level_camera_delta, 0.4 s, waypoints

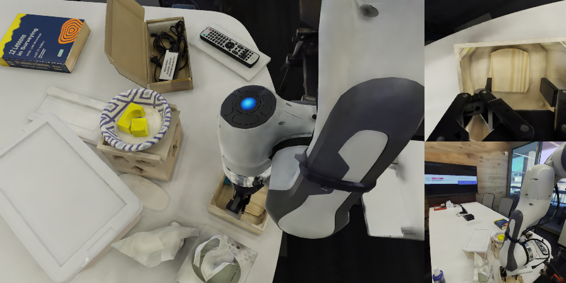R 76 638 175, 11 99 -7, -48 -1 -88, 69. Camera 679, -1 90 45, 100 1 0

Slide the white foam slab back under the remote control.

R503441537500500498501
